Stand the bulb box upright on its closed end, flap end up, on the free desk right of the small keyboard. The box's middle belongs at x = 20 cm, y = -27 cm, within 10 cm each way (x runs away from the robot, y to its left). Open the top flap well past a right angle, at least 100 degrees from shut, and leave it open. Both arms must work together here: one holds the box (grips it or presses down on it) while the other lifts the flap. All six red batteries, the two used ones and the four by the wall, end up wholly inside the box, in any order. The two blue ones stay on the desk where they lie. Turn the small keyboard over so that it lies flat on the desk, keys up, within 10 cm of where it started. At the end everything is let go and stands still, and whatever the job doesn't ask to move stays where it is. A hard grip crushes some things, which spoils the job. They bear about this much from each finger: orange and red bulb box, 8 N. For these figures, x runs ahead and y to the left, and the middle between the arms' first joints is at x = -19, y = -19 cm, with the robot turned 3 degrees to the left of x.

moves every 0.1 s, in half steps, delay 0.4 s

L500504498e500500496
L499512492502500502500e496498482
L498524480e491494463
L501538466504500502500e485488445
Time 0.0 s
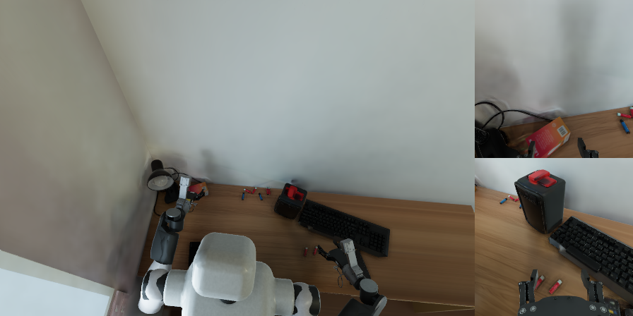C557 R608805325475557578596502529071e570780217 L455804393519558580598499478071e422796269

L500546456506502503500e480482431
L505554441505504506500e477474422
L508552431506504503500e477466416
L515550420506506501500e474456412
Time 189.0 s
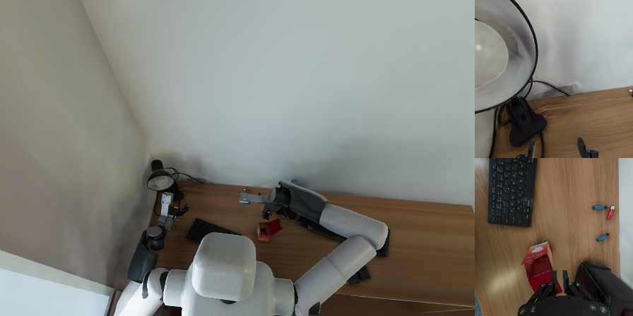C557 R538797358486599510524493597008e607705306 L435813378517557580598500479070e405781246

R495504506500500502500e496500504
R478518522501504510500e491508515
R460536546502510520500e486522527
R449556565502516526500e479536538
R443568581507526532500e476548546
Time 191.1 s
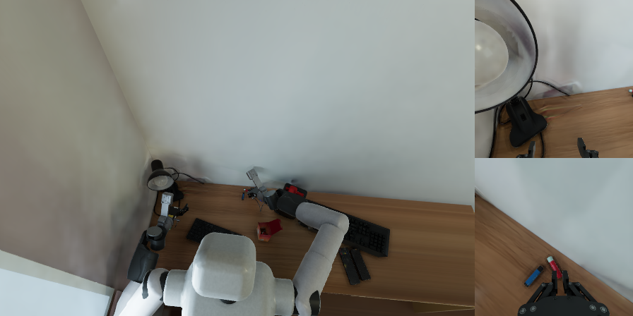C557 R526835408469578555586500550008e592735324 L435813378517557580598500479070e405781246

R493522509500498500500
R493526507
R496528502
R500520500
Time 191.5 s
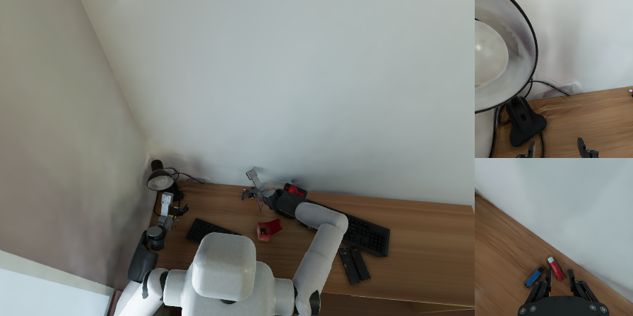C557 R526836408468578554586500551027e590736325 L435813378517557580598500479070e405781246

R500514500
R500506500500500500473
R500504498500500500473
R500502500500500500486
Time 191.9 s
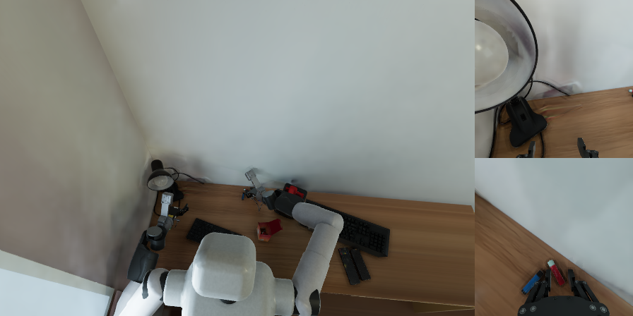C557 R525841409468578554586500551027e588739326 L435813378517557580598500479070e405781246

R502502500500500498492
R502500500500500498492
R500500498500500500492
R503462490498494496492
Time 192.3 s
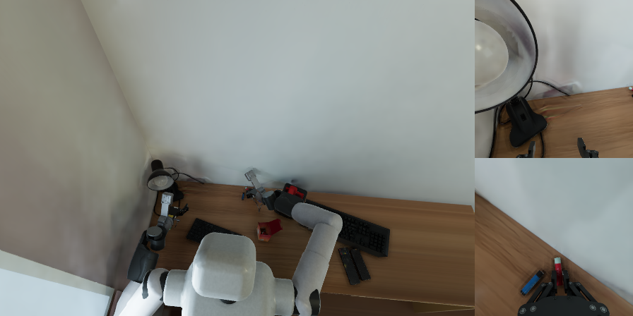C557 R524841409468578554586500551009e588739326 L435813378517557580598500479070e405781246

R507420483495488492492
R511388487497480488492
R512382481495474484492
R514392471494472482492
R515398467494472482492
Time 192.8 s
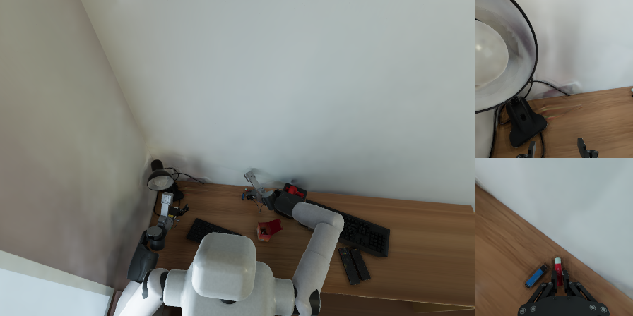C557 R525836406468581550583499555009e590734325 L435813378517557580598500479070e405781246

R520420450492470483492
R521432444494470482492
R518460456497480486492
R512476475499488492492
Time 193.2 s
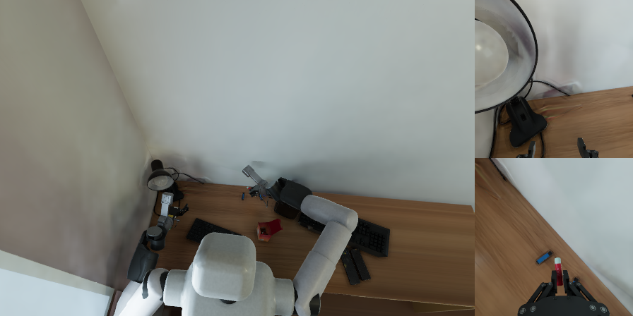C557 R527816398469588537570494572009e595718322 L435813378517557580598500479070e405781246

R510488475497492494492e517500486
R510486475497492494492e519504484
R504486474498492498492
R506490473498490496492
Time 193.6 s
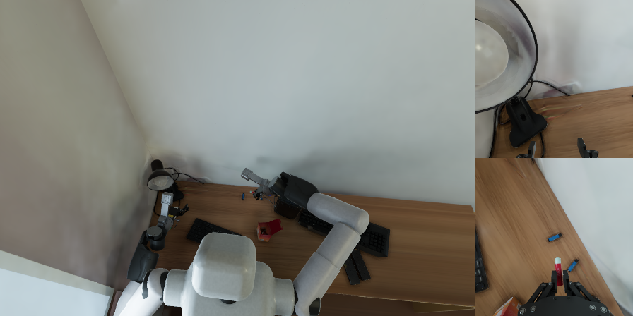C557 R530808388473592529556491582009e597709318 L435813378517557580598500479070e405781246

R505490486498494496492
R507490483498494496492
R508490477497492494492
R510490475497490494492e513500487
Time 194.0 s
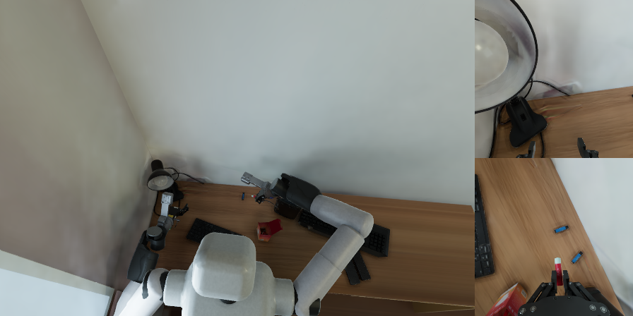C557 R532806383475593525550491586009e600708315 L435813378517557580598500479070e405781246

R508490477499490494492e515502487
R504490476498492496492
R506492471498492496492
R506490481500494496492
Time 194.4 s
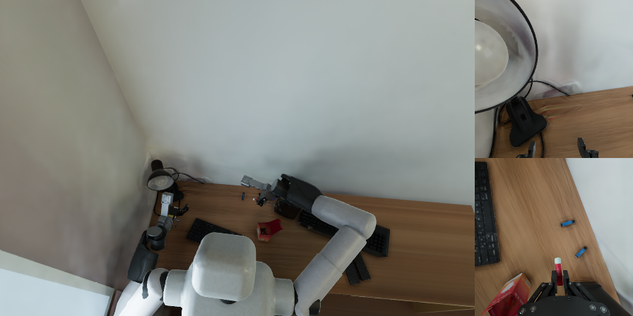C557 R534805378478595521544490589009e601706314 L435813378517557580598500479070e405781246

R506492479498492496492
R508490477498492496492
R510490475497492494492e511500487
R510490475497490494492e511502489
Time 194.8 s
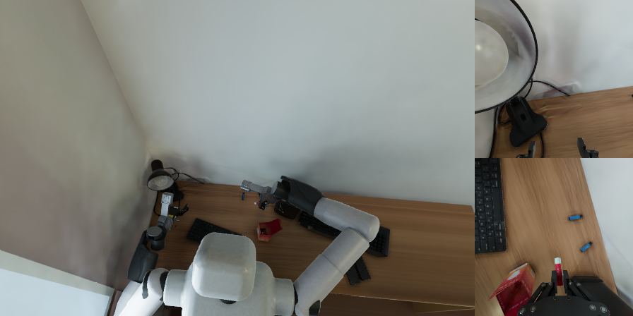C557 R535804373479596518539491592009e602706312 L435813378517557580598500479070e405781246

R504490476498490496492
R506492475498492496492
R506492481500494496492
R508492481500494496492
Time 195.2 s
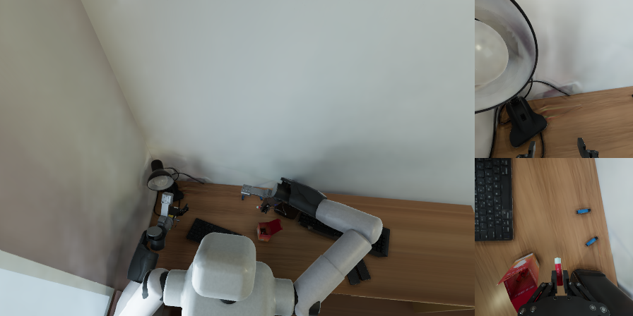C557 R537803367482597514532492594009e604704310 L435813378517557580598500479070e405781246

R508490477497492494492
R508490475497490494492
R508490475499490494492e507498489
R508492475497490494492e509502489
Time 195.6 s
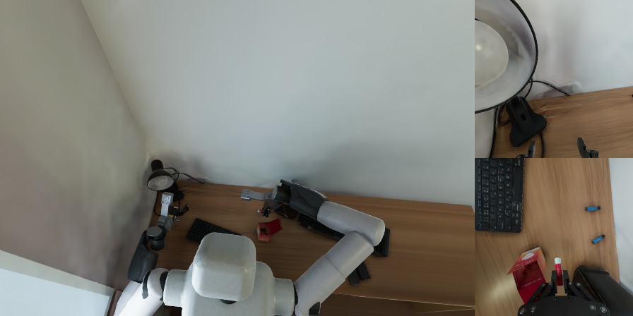C557 R538802363485598512527492596009e605703308 L435813378517557580598500479070e405781246

R504492478498492496492
R502492480498494496492
R501492490
R503494492500496498492
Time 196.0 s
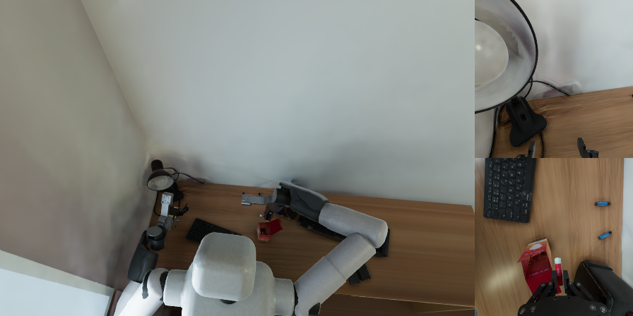C557 R541801357489599509519494598009e605702306 L435813378517557580598500479070e405781246

R505494488500494498492
R505494486500494498492
R505494490500496498492
R503494490500496498492
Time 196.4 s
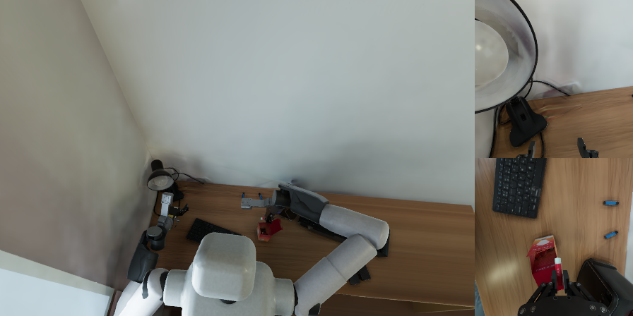C557 R541800354491599507516495599009e606701305 L435813378517557580598500479070e405781246

R503494490500496498492e508508495
R503496492500496498492e508510495
R499498492
R499498490500498498492
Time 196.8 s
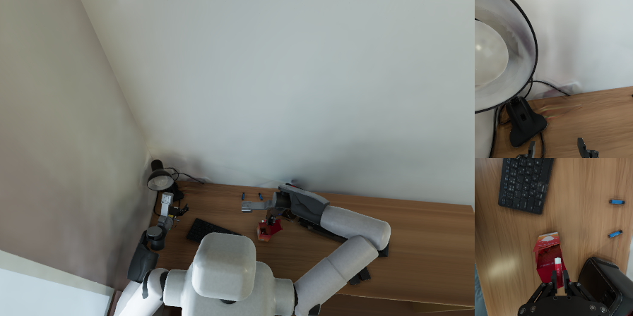C557 R542799351492600505512496599009e606700304 L435813378517557580598500479070e405781246

R501496492500496498492
R501494494
R501494494500496498492
R501496494
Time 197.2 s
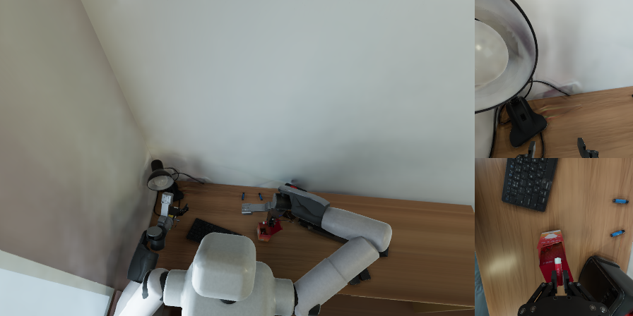C557 R543799349494600505510496599009e607701303 L435813378517557580598500479070e405781246

R501496494500498498492
R501496492500496498492
R501496494
R501496494500496498492e506506497
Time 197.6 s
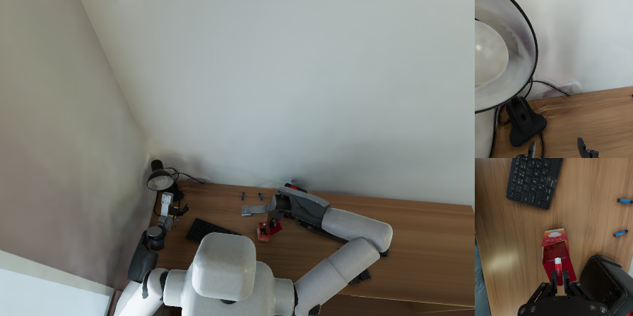C557 R543798347495600504508496600009e607700303 L435813378517557580598500479070e405781246

R502496496e506508497
R498498496
hold
hold
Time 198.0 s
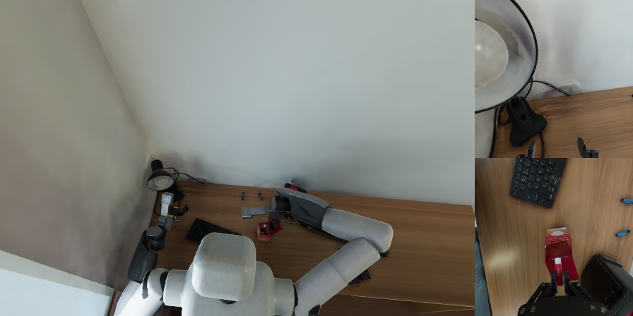C557 R544798346497600503505497600009e607700302 L435813378517557580598500479070e405781246

hold
hold
hold
hold
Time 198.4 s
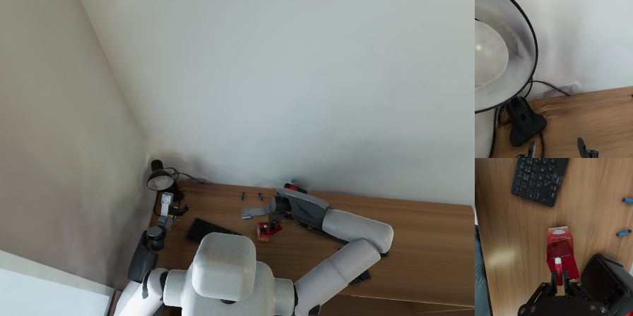C557 R544798345496600503505497600009e608701303 L435813378517557580598500479070e405781246

hold
R500512502
R498524502
R498530500
R498532498
R500528500
R500528498
R500530500
R500532498
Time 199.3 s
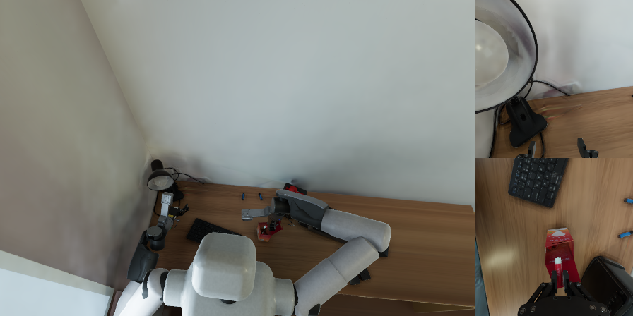C557 R544803346496600504505496600009e607703304 L435813378517557580598500479070e405781246

R500532500
R500528500
R500528500
R500530500
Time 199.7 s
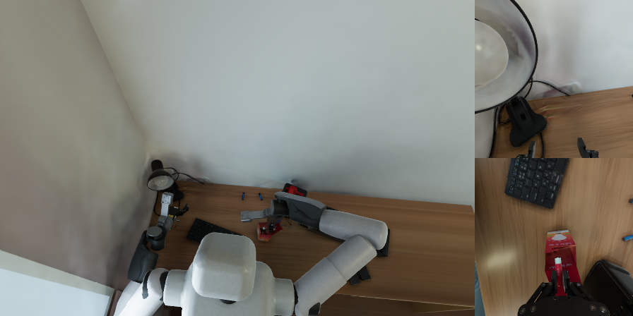C557 R543808346496600504505496600009e607706306 L435813378517557580598500479070e405781246

R500532498
R500532498e501526510
R500528500e501526508
R498526500
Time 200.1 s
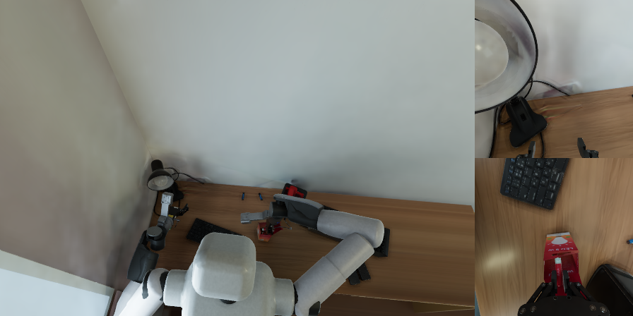C557 R543814346496600504505497600009e607709308 L435813378517557580598500479070e405781246

R498528502
R498522500
R498512500500500500514
R500504502500500500507
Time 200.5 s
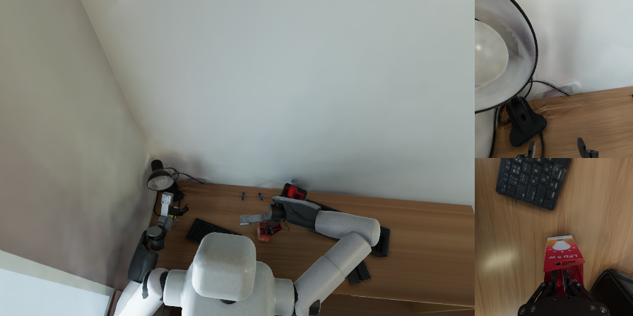C557 R543819346497600503505497600009e606713310 L435813378517557580598500479070e405781246

hold
hold
hold
hold
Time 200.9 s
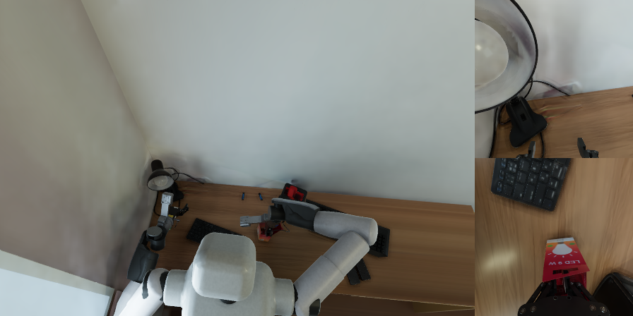C557 R543822346496600503505497600017e606715311 L435813378517557580598500479070e405781246

hold
hold
hold
R502470498
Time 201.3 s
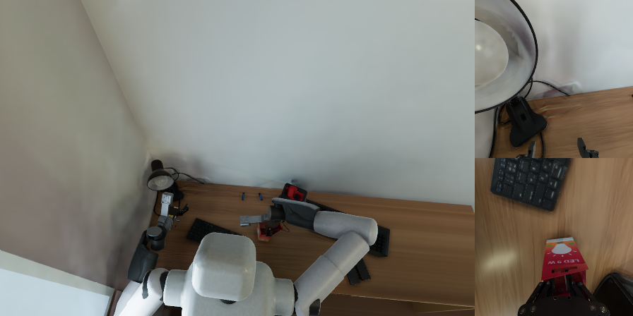C557 R543822346496600503505497600016e606713310 L435813378517557580598500479070e405781246

R502440498
R502408504
R502392504
R503388508504500502540
R503394508504500502540
R503436508504500500540
R501476508504500500523
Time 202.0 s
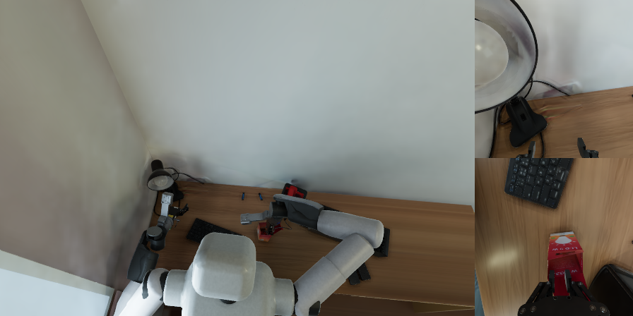C557 R544807344497600501505499600016e607707306 L435813378517557580598500479070e405781246

R500496502502500500511
hold
hold
hold
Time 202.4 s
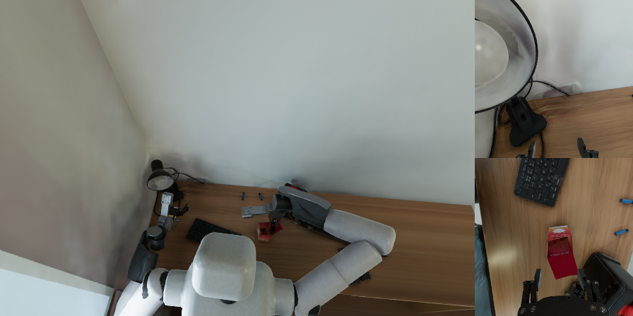C557 R544794345496600503504498600068e608700301 L435813378517557580598500479070e405781246

hold
hold
hold
hold
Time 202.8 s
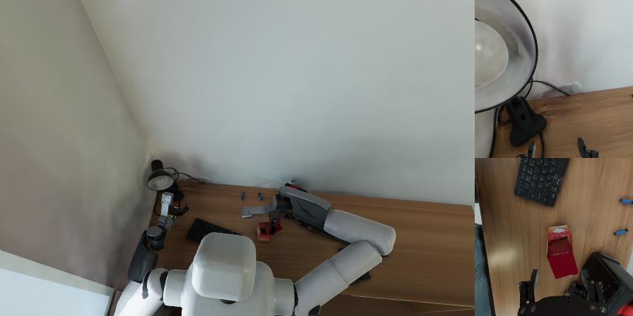C557 R544794345497600503504497600070e608700301 L435813378517557580598500479070e405781246

hold
hold
hold
hold
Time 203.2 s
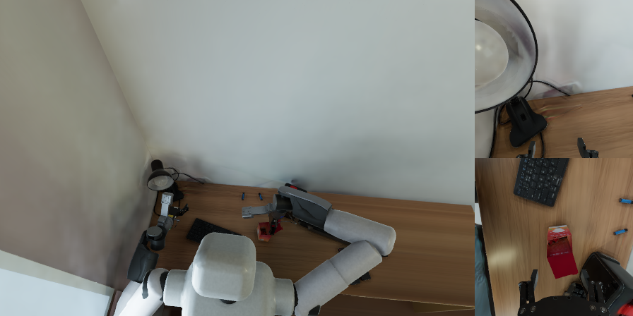C557 R544794345497600503504497600070e609700301 L435813378517557580598500479070e405781246

hold
hold
hold
hold
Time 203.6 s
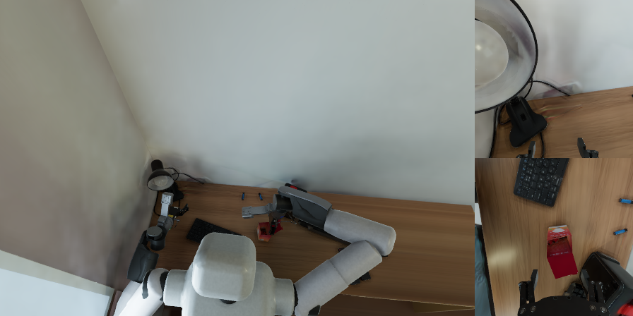C557 R544794345497600503504497600070e609700301 L435813378517557580598500479070e405781246

done
